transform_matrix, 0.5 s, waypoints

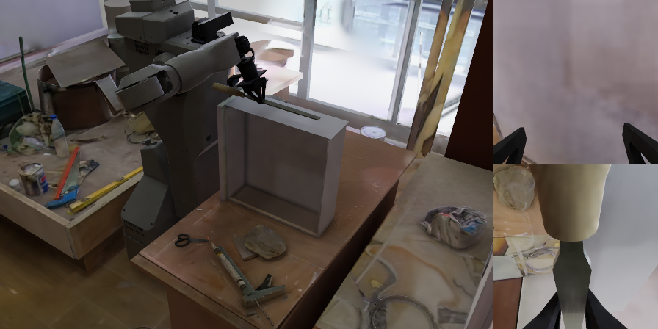R 376 -42 534, 36 15 -92, -2 99 15, 19. L 371 171 261, 49 -87 -4, -87 -49 0, 81. Camera 1199 -1331 1299, -47 68 -56, 82 57 0
right matrix: -0.934 -0.023 0.356 0.376 0.033 0.988 0.150 -0.042 -0.356 0.152 -0.922 0.534; gripper: 0.019
left matrix: 0.023 -0.873 0.488 0.371 -0.038 -0.488 -0.872 0.171 0.999 0.001 -0.044 0.261; gripper: 0.081

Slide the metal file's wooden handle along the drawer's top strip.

right matrix: -0.932 -0.016 0.363 0.387 0.069 0.973 0.220 -0.136 -0.356 0.230 -0.906 0.420; gripper: 0.000
left matrix: 0.018 -0.876 0.482 0.366 -0.040 -0.482 -0.875 0.177 0.999 -0.003 -0.044 0.261; gripper: 0.090
